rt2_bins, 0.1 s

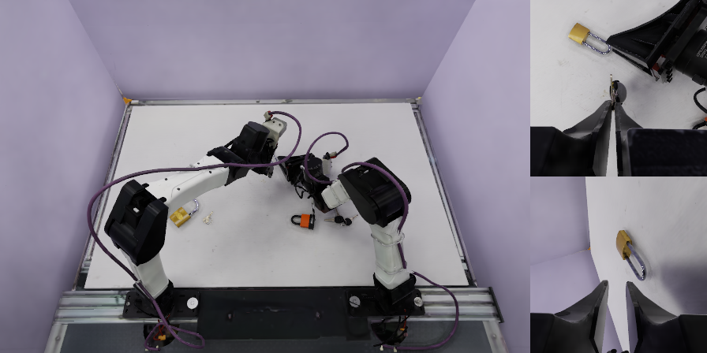R 450 -40 45, 86 34 -37, -35 -13 -93, 20. L 382 12 144, 63 -40 -67, -55 -84 -1, 2. Camera -156 7 953, 51 1 -86, 0 -100 -2

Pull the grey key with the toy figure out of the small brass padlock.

0 128 128 128 128 128 128 197 128 128 128 128 129 128 255
